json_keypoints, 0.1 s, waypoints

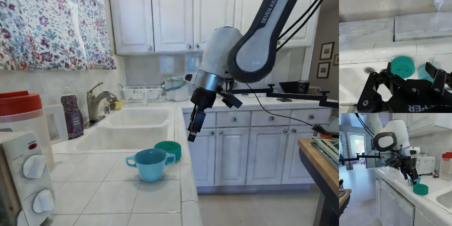R 541 63 84, 30 6 -95, -22 98 0, 87. Camera 425 588 305, 33 -91 -25, -94 -33 -4
{"arm": {"points": [505.3, 55.0, 198.5, 553.0, 10.3, 84.5, 529.7, 115.2, 84.2]}}

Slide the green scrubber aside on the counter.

{"arm": {"points": [507.8, 53.8, 174.5, 549.6, 29.9, 59.9, 535.8, 93.5, 60.0]}}
